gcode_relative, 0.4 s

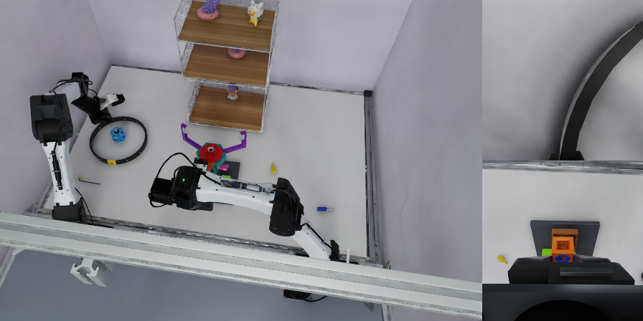R 107 7 181, 47 -2 -88, -2 100 -4, 22. L 468 463 17, 24 -32 -92, -80 -60 0, 9. Camera -390 -180 1202, 53 7 -84, 15 -99 1

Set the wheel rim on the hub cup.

T1 G91 G1 X0.0 Y0.0 Z0.0 A0.0 B0.0 C0.0 S0.0
T2 G91 G1 X-5.5 Y-5.4 Z49.9 A0.0 B1.8 C1.5 S0.0
